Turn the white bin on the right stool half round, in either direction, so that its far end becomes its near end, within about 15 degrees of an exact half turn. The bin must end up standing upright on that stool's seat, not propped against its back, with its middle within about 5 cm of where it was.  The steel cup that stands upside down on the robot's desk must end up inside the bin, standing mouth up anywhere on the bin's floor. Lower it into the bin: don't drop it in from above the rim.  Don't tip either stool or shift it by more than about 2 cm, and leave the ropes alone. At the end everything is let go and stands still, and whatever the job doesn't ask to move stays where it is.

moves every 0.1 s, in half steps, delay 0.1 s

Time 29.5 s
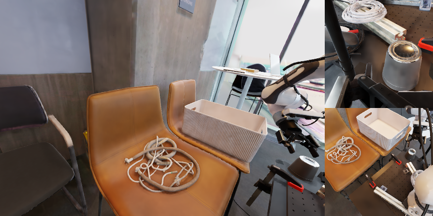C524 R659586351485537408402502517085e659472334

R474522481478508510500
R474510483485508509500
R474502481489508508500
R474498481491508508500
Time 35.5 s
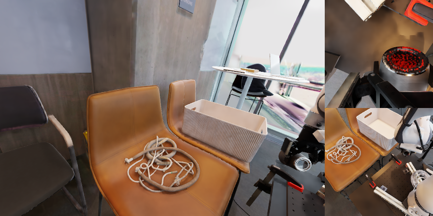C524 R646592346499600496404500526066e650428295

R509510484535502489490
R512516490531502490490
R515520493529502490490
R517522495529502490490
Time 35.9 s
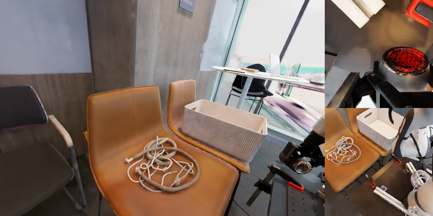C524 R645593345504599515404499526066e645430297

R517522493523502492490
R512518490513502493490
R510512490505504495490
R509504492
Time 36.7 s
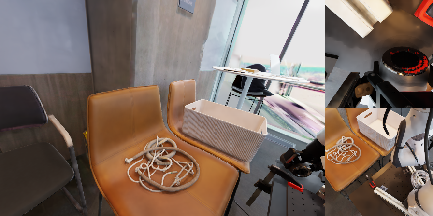C524 R646596345508596526404500527066e638436303

R503500495
R501500496
R501500496
R501500496
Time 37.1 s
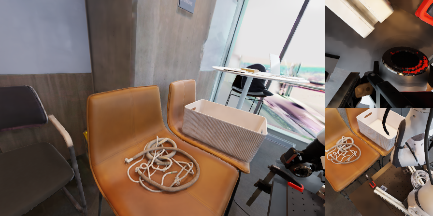C524 R647596345508596527404501528066e638436303

hold
hold
R500506500
R500512502
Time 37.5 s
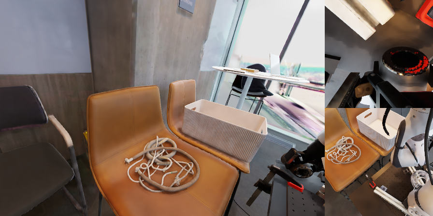C524 R647596344508596526404501528066e638436303

R500514502
R500518502
R501522504
R500522508
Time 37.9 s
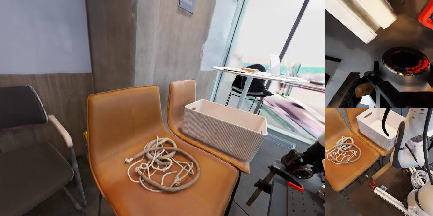C524 R647597343509596527404501527066e637437304

R500524510
R500526508
R500500500500500500490
R500500500
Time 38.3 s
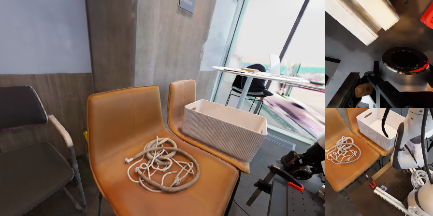C524 R647598344509596528404501527066e637439306

hold
hold
R500500500500500500520
R500500500500500500520
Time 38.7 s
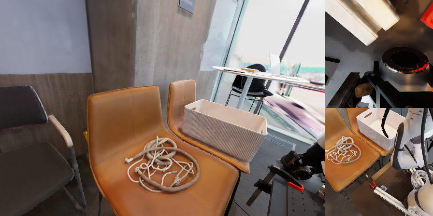C524 R647598344509596528404501526066e636439306

R500500500500500500520
R502500500500500500513
hold
hold
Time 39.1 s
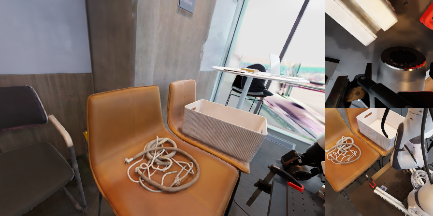C524 R647598344509596528404501526086e636439306

hold
hold
hold
hold
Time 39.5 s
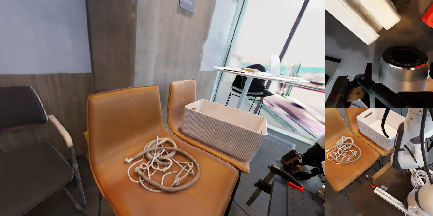C524 R647598344509595528404502527086e637439306

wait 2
R498496498485500505500
R498492498469500510500
R498484502456502515500
R499472515452502517500
R502464520450502518500
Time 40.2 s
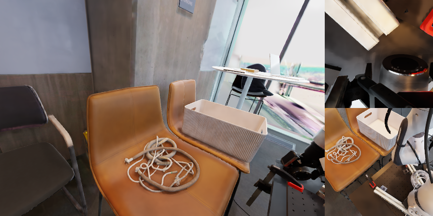C524 R647600341506599513404503527086e641435303

R501462516450498518500
R496468513450496518500
R494472509451496520500
R489478508449496520500
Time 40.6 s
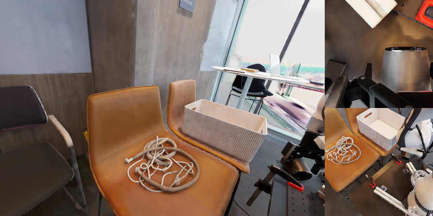C524 R649596343499599488404503528086e653430299

R487484509449498520500
R482490512447498522500
R478498512447500522500
R476506511446500525500
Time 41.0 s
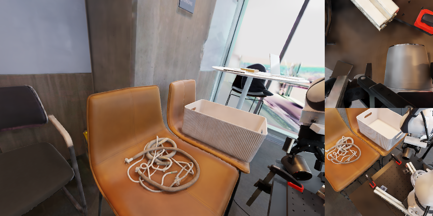C524 R650592342494593464404504527086e656432302

R474510511446502525500
R472512513444502525500
R470514514444502527500
R468514516444504527500
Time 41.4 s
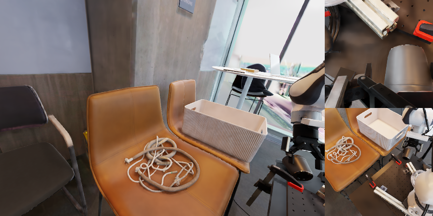C524 R651591341488580441404505526086e658439312

R468516516446504529500
R467514519462504524500
R467512521476504521500
R465506519487504517500
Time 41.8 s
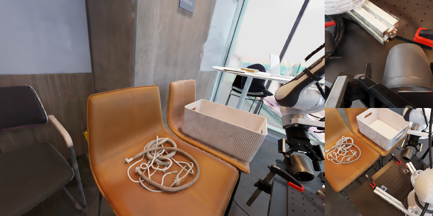C524 R651593341484563424404506526086e660451322

R465496517493504516500
R464490515497504515500
R466486513497504515500
R473490509498504513500
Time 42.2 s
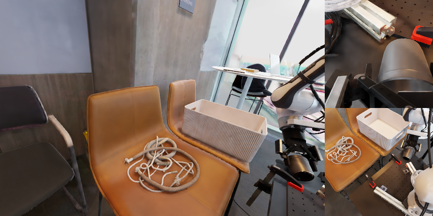C524 R649594342481560422404504526086e660455325

R485496505498502509500
R494502501
R498504498
R500504498
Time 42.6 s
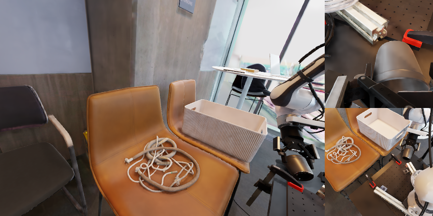C524 R647593343478559422404500527086e661455325

hold
hold
hold
hold
R500498500502500498460
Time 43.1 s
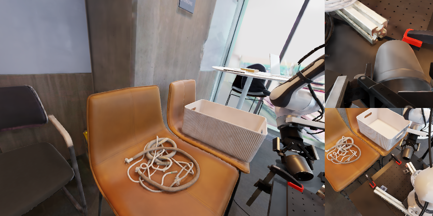C524 R647593343477558422404499527086e661456326

R500498500502500498460
R502498500502500498460
R502498500502500498460
R502498500502500498460
